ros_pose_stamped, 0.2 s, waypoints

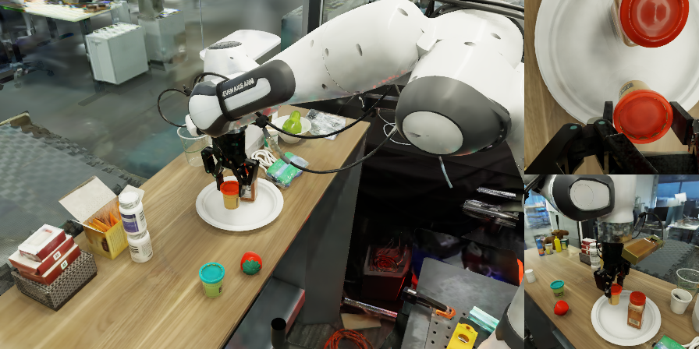R 657 -64 87, 0 1 -100, -100 -2 0, 51. Camera 201 630 702, 39 -72 -57, -88 -47 0
pose: {position: {x: 0.6569, y: -0.0643, z: 0.0874}, orientation: {x: -0.713, y: 0.701, z: 0.004, w: 0.001}}
gripper: {position: 0.0509}

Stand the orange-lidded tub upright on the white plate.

pose: {position: {x: 0.6582, y: -0.0615, z: 0.0801}, orientation: {x: -0.714, y: 0.700, z: 0.000, w: -0.002}}
gripper: {position: 0.0107}
